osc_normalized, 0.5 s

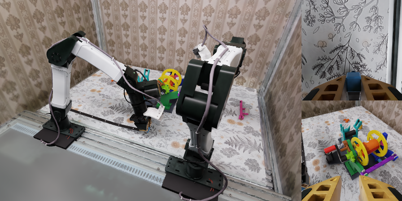R 266 -202 271, 41 79 -45, 89 -46 0, 20. L 118 -68 43, -1 -28 -96, -100 2 0, 15. Camera -405 -304 598, 76 31 -58, 38 -92 0

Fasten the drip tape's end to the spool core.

[0.000, 0.000, 0.000, 0.000, 0.000, 0.000, 0.53, 0.137, 0.382, 0.354, -0.334, -0.018, 0.077, 1.00]
